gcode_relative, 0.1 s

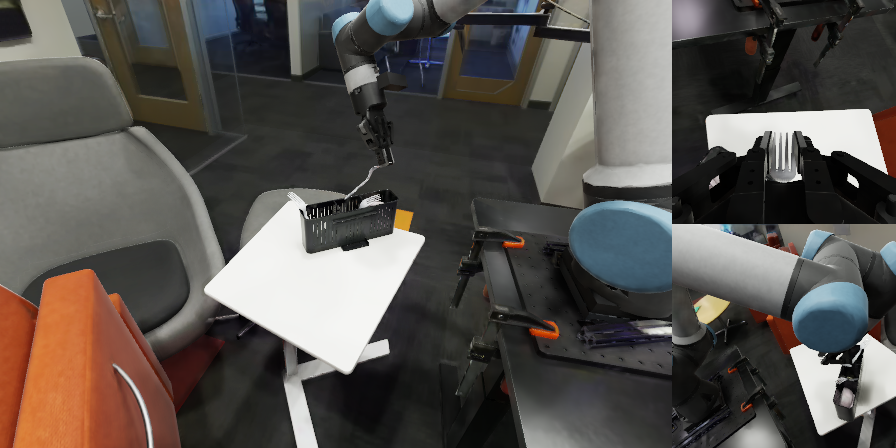R 422 -228 252, -40 44 -81, 42 87 26, 19. Camera 411 476 593, 13 -78 -61, -98 -18 2

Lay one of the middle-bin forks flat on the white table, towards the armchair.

G91 G1 X0.0 Y-0.1 Z0.4 A0.0 B0.0 C0.0 S0.1
